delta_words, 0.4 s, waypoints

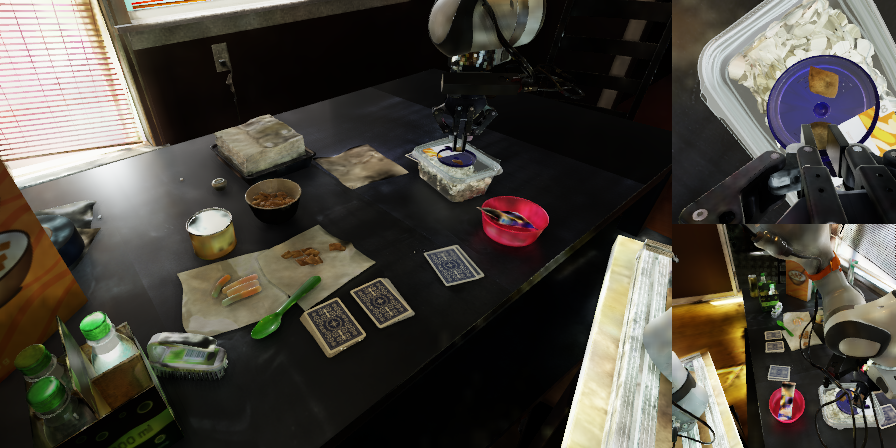R 263 391 798, 2 100 -2, -99 3 17, 15. Camera 486, -2 60 80, 100 3 0

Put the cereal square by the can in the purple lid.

R left 3 down 10 away 3 tipaway 1 tipleft 1 open 14
